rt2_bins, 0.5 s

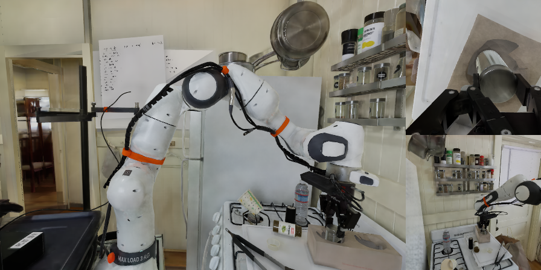R 623 -110 166, -3 1 -100, 11 99 0, 44. Camera 64 -611 522, 22 97 -10, 98 -22 3

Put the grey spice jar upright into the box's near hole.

0 128 128 127 128 129 127 52
